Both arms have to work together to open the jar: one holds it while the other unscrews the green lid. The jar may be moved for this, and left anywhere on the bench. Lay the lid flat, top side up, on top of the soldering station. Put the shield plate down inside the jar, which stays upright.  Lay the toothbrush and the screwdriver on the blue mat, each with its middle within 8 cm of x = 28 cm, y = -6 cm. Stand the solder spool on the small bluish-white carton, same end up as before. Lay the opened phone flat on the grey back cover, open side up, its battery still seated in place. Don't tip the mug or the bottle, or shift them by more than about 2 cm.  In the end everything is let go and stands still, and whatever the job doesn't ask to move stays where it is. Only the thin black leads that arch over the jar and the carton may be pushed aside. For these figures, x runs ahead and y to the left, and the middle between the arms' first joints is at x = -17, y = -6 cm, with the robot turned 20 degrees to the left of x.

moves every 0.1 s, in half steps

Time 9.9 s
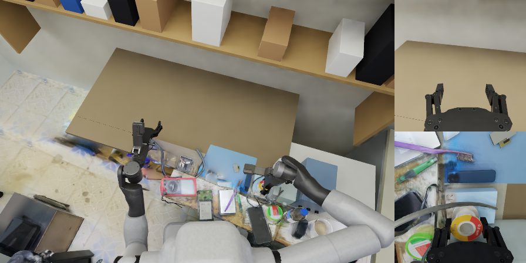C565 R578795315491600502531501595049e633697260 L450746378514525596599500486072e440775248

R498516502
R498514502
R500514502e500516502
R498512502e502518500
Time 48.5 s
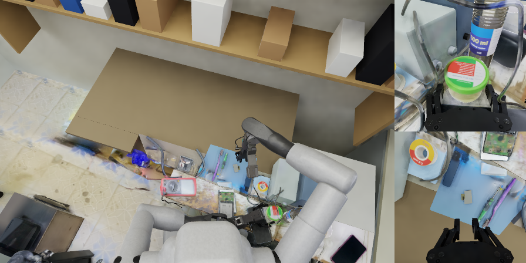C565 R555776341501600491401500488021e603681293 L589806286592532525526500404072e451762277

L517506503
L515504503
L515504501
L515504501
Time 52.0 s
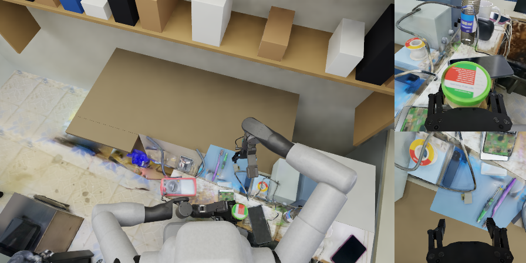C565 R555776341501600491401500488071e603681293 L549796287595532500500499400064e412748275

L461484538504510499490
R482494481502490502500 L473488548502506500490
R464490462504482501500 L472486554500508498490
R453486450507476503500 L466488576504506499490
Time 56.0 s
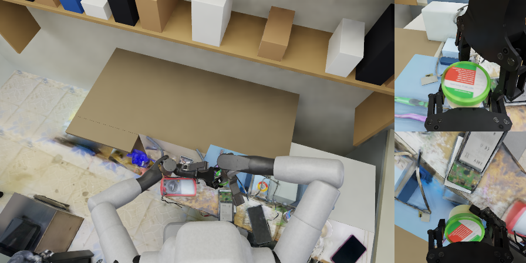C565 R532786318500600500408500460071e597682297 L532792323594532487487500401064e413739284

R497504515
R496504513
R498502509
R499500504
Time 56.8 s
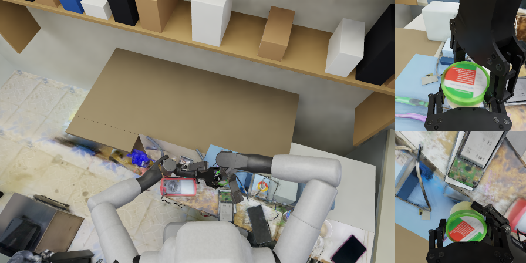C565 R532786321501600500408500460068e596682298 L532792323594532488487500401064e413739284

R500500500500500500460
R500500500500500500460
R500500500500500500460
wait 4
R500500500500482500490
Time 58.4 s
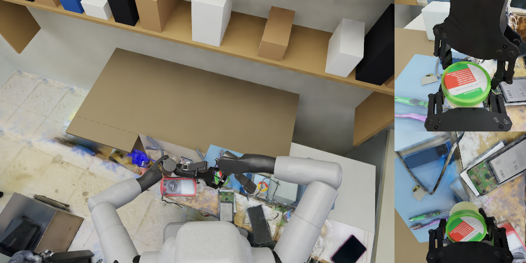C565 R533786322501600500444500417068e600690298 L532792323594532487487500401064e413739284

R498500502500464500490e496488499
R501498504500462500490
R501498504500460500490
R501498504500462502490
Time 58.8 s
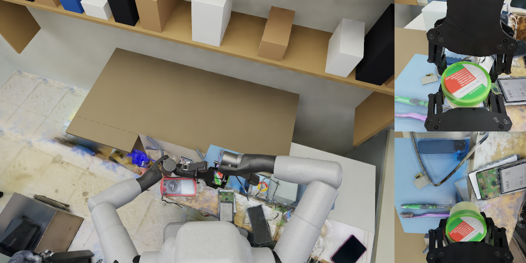C565 R533786323501600500473500404068e599687298 L532792323594532488487500401064e413739284

R498498502500462502490
R498498502500462500490e466432494
R499498504500460500490e460428494
R501498506502460500490
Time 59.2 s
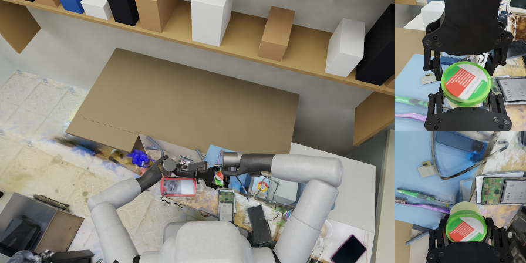C565 R533786324500600500501500400068e594678297 L532792323594532487486500401064e413739284

R499498504502462500490
R499498504500460500490
R497498505500460500490
R497498505500462502490e500496498
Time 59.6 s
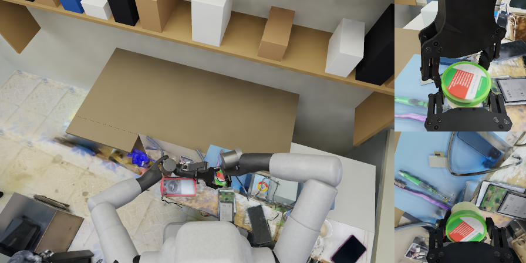C565 R533786325501600500530500404068e591673296 L532792323594532487486500401064e413739284

R497498505500460502490e504500499
R496494503500478502490
R496490501
R496492501
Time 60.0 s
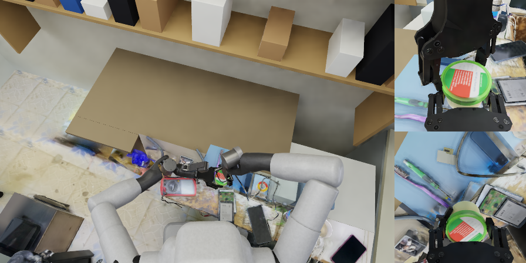C565 R533785325501600500542500409068e592673296 L532792323594532487486500401064e413739284

R496496501
R496498499
R496498499
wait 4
R503470504500504502490
R509440506500508502490
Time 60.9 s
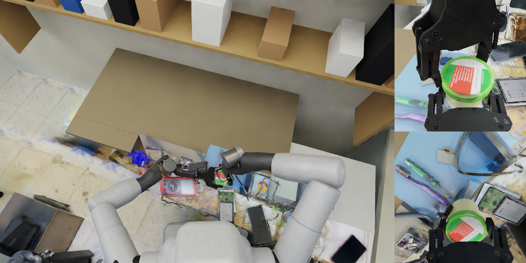C565 R534781325500600500541500409068e593671294 L533792323594532487487500401064e413739284

R508454509
R531482522502518500490
R557496531500534498490
R546498528500526498490
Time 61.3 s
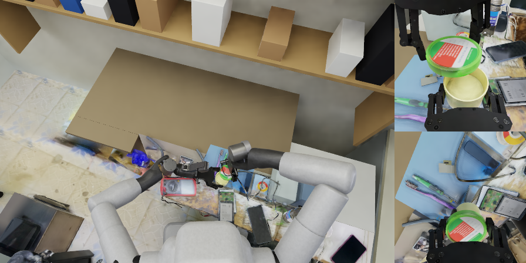C565 R540777329500600500528500404068e597670291 L533792323594532487487500401064e413739284

R544498526500524500490e535520491
R557496531500534500490e544526487
R542500524500526500490
R540500525500524500490
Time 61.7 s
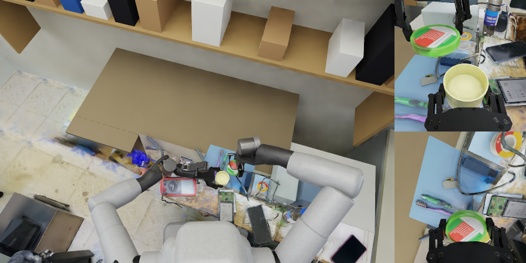C565 R548776334500600500510500401068e603673289 L533792323594532487487500401064e413739284

R555498530500532500490
R546500526502526500490
R545500524500526500490e527522491 L503504504500490500490
R559498529500534498490e530526488 L508506509500480500490
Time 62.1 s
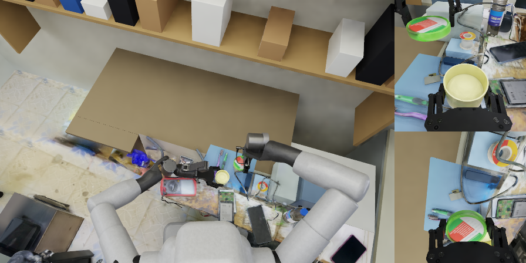C565 R557776339500600500490500400068e607675287 L533792324595532493492501400064e413739283

R543500524500524500490 L506506499498488498490
R545500513500522500490 L505504497498490498490
R564500512500532500490 L507504507500482500490
R555502511500526500490 L506504501500486500490
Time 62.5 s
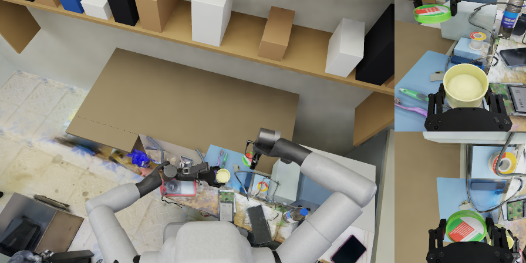C565 R566775342500600500474500403068e612678285 L534793326595532502502500400064e411740281

R553502500500522500490 L505502493
R566502491500528498490
R569504488500528498490
R566506485500526500490
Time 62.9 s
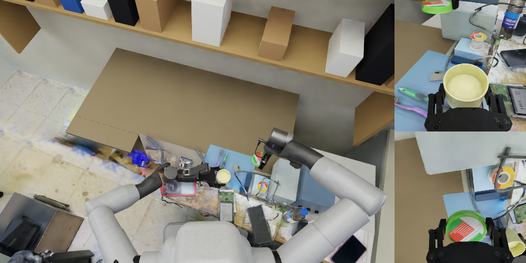C565 R577775341500600500458500409068e617680279 L534793325595532504504500400064e411741280

R572506482500526500490
R574506481500526498490
R574504481500528498490
R574504481500528500490e536528454
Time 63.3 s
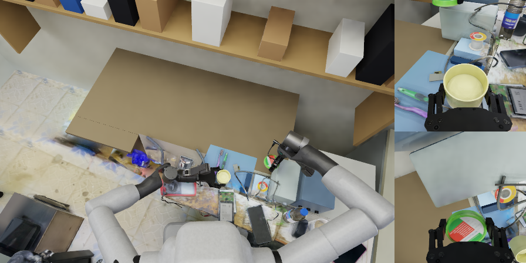C565 R593776337500600500440500420068e625683270 L534793325595531504504500400064e411741280

R568504482500524500490e530528457
R542504488500516500490
R533510491500512500490
R533518491500510498490
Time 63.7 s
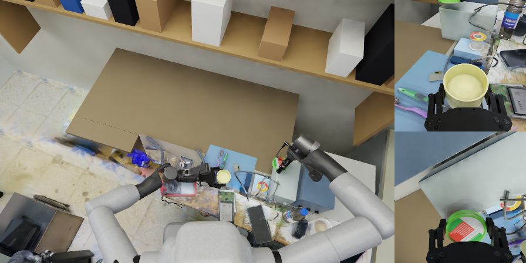C565 R601777335500600501432500427068e629687265 L534793325595531504504500400064e411741280

R533522489500508498490
R526520489498506500490
R523516491498506500490
R519512494500506498490
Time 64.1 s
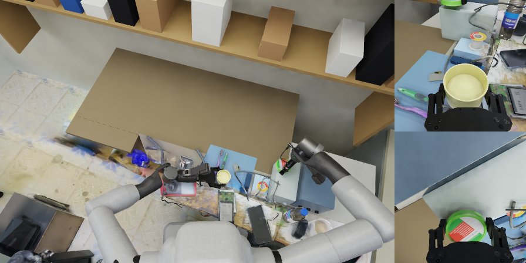C565 R605780334500600500429500429068e630689263 L534793325595531504504500400064e411741280

R519512494
R517512493498506500490
R517512493
R515512493
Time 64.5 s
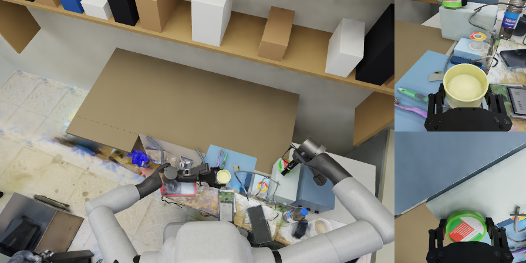C565 R607781333499600500428500431068e631690262 L534793325595531504504500400064e411741280

R511508494e505514495
R507506495e505512495
R504504497
R504502497
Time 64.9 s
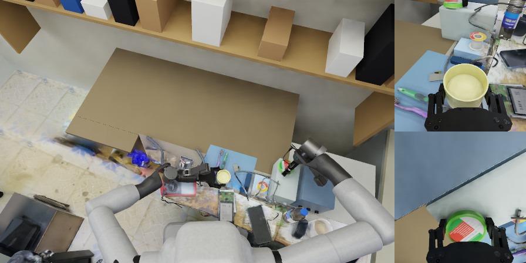C565 R608782333500600500428500431068e631691261 L534793325595531504504500400064e411741280

R504502497
R504502497
hold
R502502500500502498514
R502500500500502498505
hold
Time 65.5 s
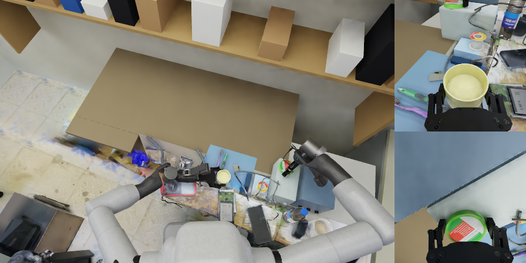C565 R609782332500600500427500432071e631692261 L534793325595531504504500400064e411741280

hold
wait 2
R505484495
R510468490
R480470500
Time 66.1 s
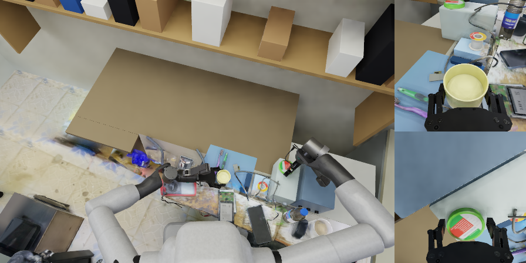C565 R609778332501600500426500432071e631690260 L534793325595531504504500400064e411741280

R447480512500498502500
R442486516
R444494515
R436498517
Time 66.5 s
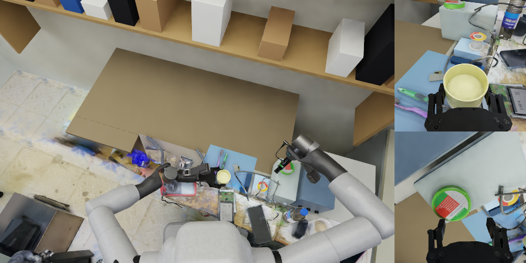C565 R597776335499600500427499432071e628687266 L534793325595531504504500400064e411741280

R434498519499496496500
R460500512
R457506511500502498500
R443512513500506500500
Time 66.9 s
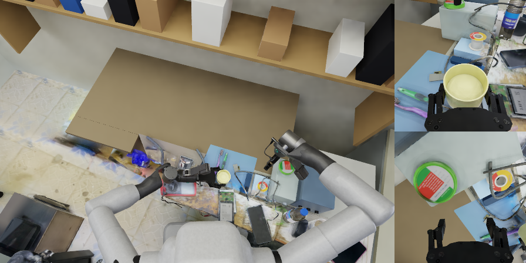C565 R585776338500600500427500432071e622682274 L534793325595531504504500400064e411741280

R434514515500504498500
R458510512
R461522508500514500500
R451536508500526500500
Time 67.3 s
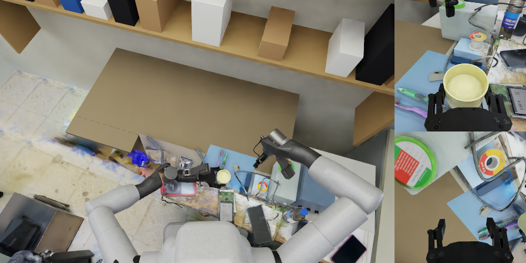C565 R575779341500600501421500438071e616681282 L534793325595531504504500400064e411741280

R450538504498524500500e459494541
R456540507500526498500e455490540
R460548506499532496500
R472538502498522498500
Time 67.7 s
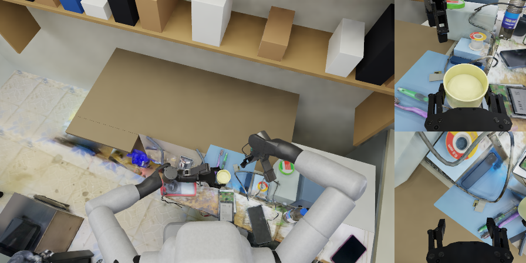C565 R565786342499600501411500454071e608680289 L534793325595531504504500400064e411741280

R478534500500520498500e484524524
R470536504500526498500e486534523
R461538500498524500500
R480522502500512500500
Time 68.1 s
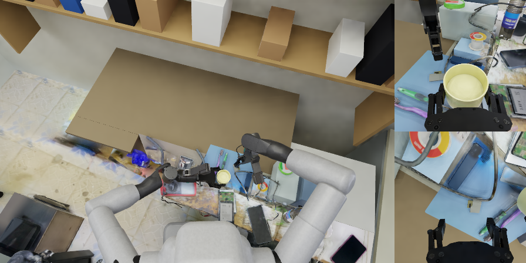C565 R558793342500600500405500470071e604685294 L534793325595531504504500400064e411741280

R486518501500510500500
R486518501500512500500e502532508
R485520499498512498500e504538507
R484516499498512502500
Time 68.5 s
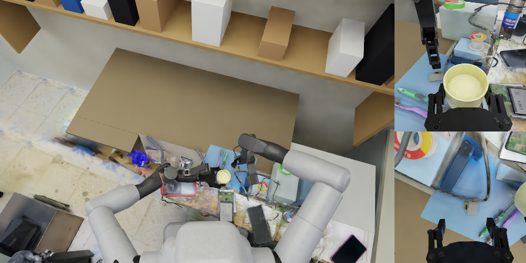C565 R556797342500600500403500477071e603689296 L534793325595531504504500400064e411741280

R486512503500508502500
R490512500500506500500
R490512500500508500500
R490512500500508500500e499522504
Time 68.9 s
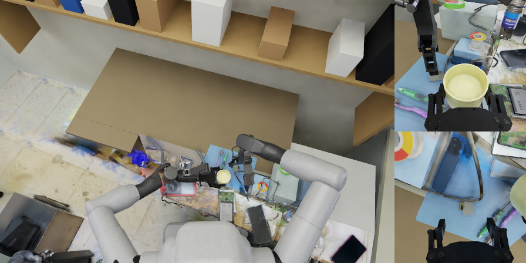C565 R553799343500600500402500482071e602691297 L534793325595531504504500400064e411741280

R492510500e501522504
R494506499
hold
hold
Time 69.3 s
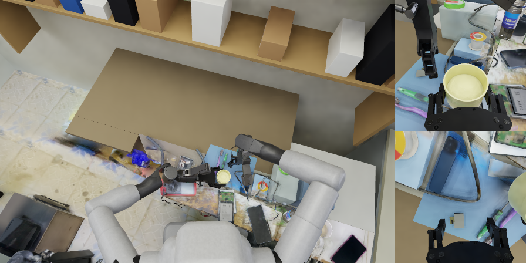C565 R552799343500600500401500484071e602693297 L534793325595531504504500400064e411741280

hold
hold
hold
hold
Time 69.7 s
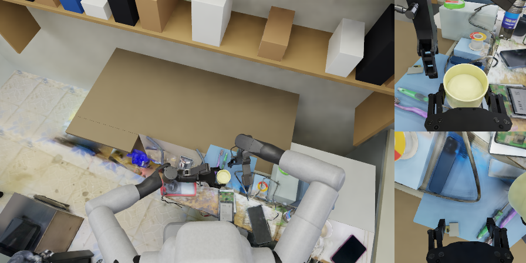C565 R552800343500600500401500484071e602693297 L534793325595531504504500400064e411741280

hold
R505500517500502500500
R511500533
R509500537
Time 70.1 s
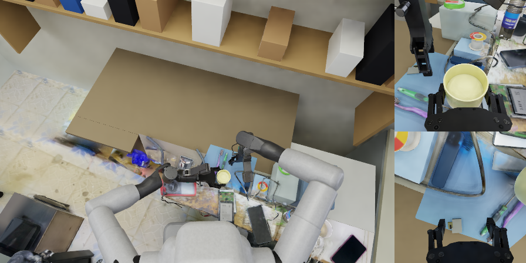C565 R554800347500600500401500485071e601694298 L534793325595531504504500400064e411741280

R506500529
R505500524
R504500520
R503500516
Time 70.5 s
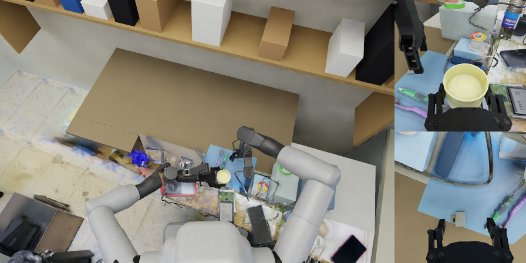C565 R555800351500600500401500485071e600695299 L534793325595531504504500400064e411741280

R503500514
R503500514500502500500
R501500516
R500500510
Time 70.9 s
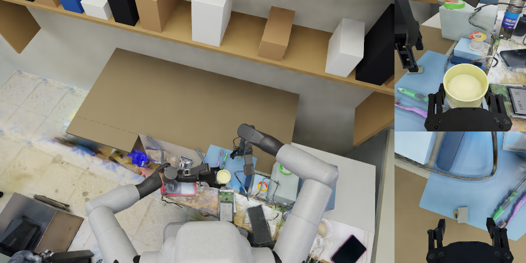C565 R556799354500600500401500486071e598695300 L534793325595531504504500400064e411741280

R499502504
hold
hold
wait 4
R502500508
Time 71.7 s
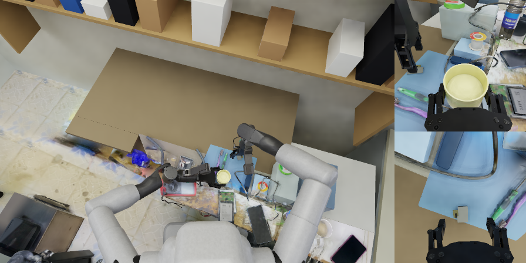C565 R556800355500600500401500486071e598696300 L534793325595531504504500400064e411741280

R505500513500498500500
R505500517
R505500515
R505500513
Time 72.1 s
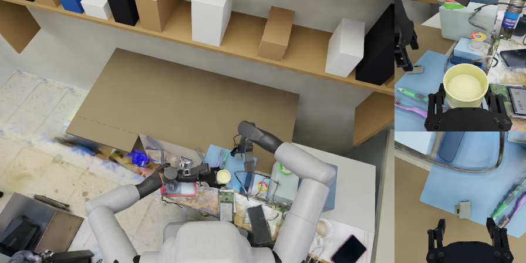C565 R557800358500600500401500485071e596697301 L534793325595531504504500400064e411741280

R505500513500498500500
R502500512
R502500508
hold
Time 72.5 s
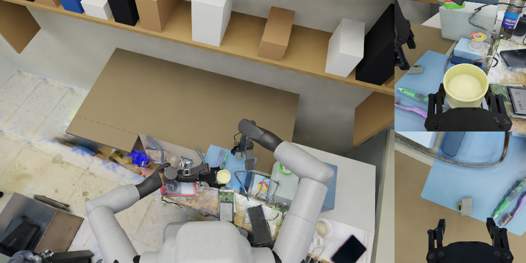C565 R557800360500600500401500484071e596697302 L534793325595531504504500400064e411741280

hold
hold
hold
R500506498500500500470
R500512500500500500470
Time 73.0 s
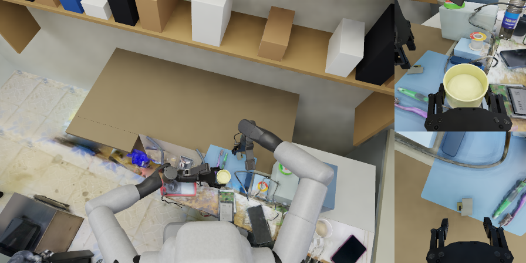C565 R557800360500600500401500484054e595698302 L534793325595531504504500400064e411741280

R500516500500500500480
R500514500
R500514500
R500516500
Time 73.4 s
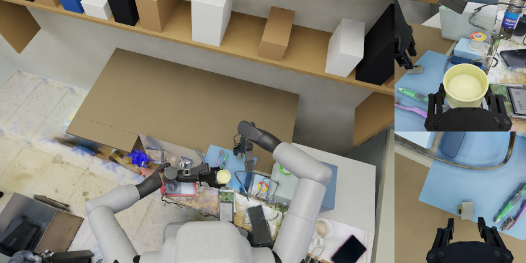C565 R557803359500600500401500484042e595699302 L534793325595531504504500400064e411741280

R500516500
R500514500
R500514502
R500516500
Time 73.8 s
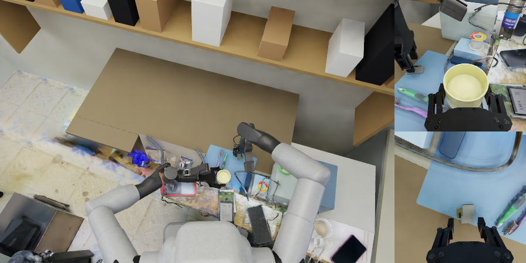C565 R557806359500600500401500484042e594701302 L534793325595531504504500400064e411741280

R500516500
R500514500e491502504
R500514502e489502504
R504514501
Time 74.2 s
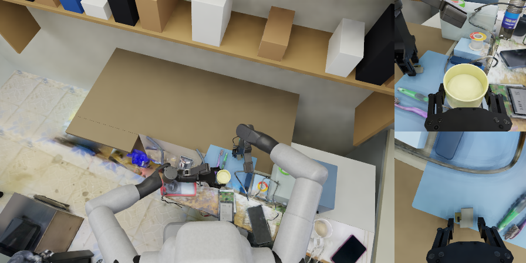C565 R557809360499600500401499484042e593702303 L534793325595531504504500400064e411741280

R504510501
R502508500
R502506500
R502508500
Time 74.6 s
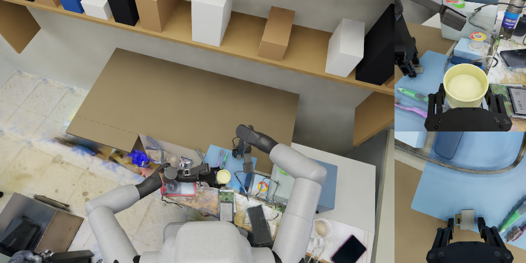C565 R557810360500600500401500484042e593703303 L534793325595531504504500400064e411741280

R502508500
R504506499
R500500500
hold
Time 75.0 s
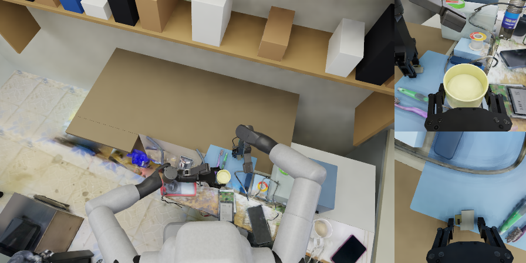C565 R557811360500600500401500484041e593703303 L534793325595531504504500400064e411741280

hold
hold
R502500502500500500460
R502500502500500500460
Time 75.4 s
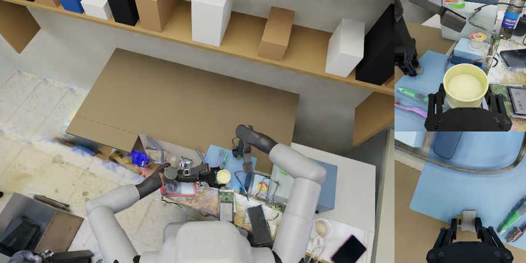C565 R557811360500600500401500484031e592703303 L534793325595531504504500400064e411741280

R502500500500500500469
R502500498500500500469
R500500500500500500469
hold
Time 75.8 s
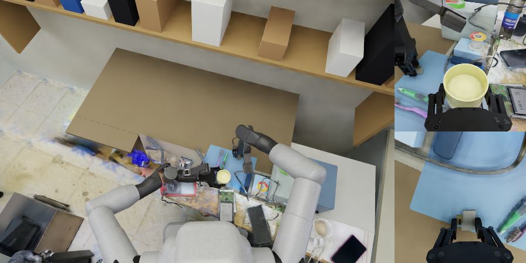C565 R557811360500600500401500484031e592703303 L534793325595531504504500400064e411741280

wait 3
R500470500 L504502501500490500490
R500440500 L509502502500478500490
R501432504 L509502494500478500490
R498432500 L511502494500480498490
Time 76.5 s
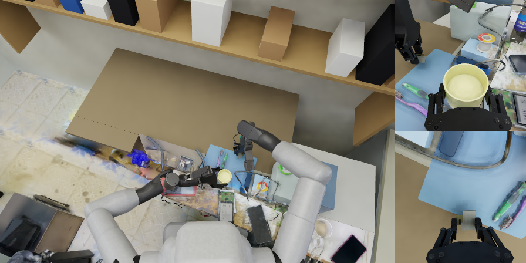C565 R557801359500600500401500484031e595697302 L536794326593531517518501402064e409743278

R497430496 L511502496498476498490
R498434498 L509504496498478500490
R489448478502498500490 L511502494500478500490
R479456455500496500490 L512502498500474500490
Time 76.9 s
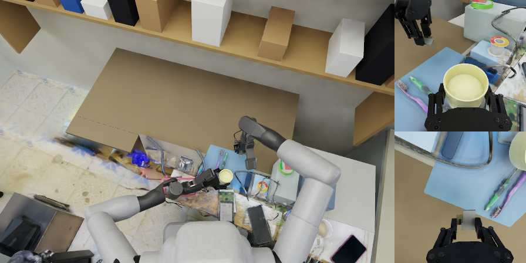C565 R555789356500600500401500483031e597689299 L537795327588532534536501407064e409746275

R477468456 L513502491498480498490
R477482454500496500490 L515500493500480498490
R472494442502496500490 L512502500500476500490
R473498444500494500490e520500488 L515502493500480498490
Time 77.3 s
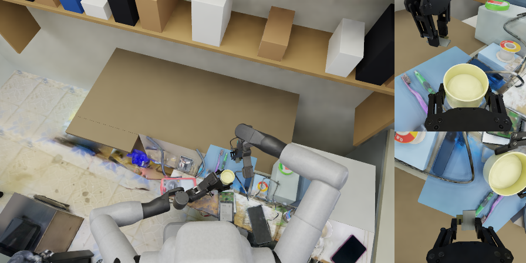C565 R550786346500600500402500481031e600685296 L539795327582532548551500414064e411751272

R472496442e518504490 L513514493500484498490e520534480
R465496438500496500490 L511526496500486500490e524536479
R468496443 L508530498498486500490
R471496447500494500490 L506532501498494500490
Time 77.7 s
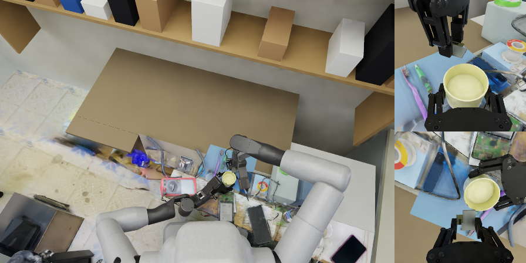C565 R545786335501600500402501478031e602684295 L541799326577532556559500419064e415756269

R471496449 L504532501
R472496451 L500532502
R482496469500496500490 L502522498
R491510487e503512504 L502514498
